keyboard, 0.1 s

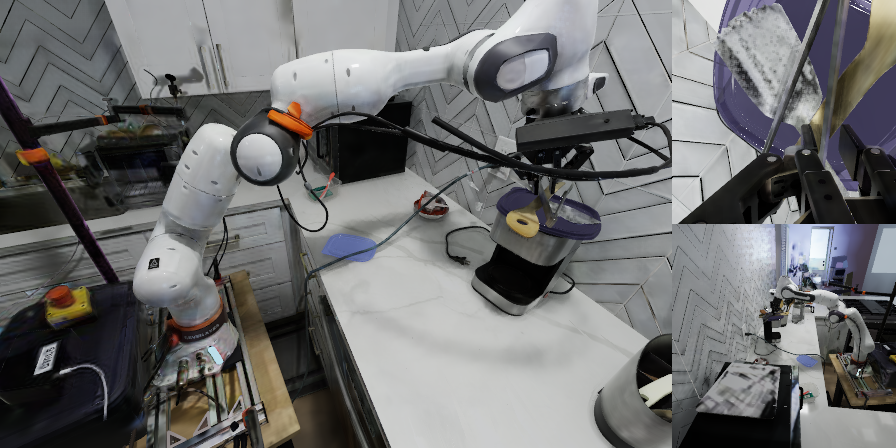R 432 272 513, 34 94 2, -87 30 39, 24. Camera 573, -1 57 82, 100 2 0

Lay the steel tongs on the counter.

> f1 x1
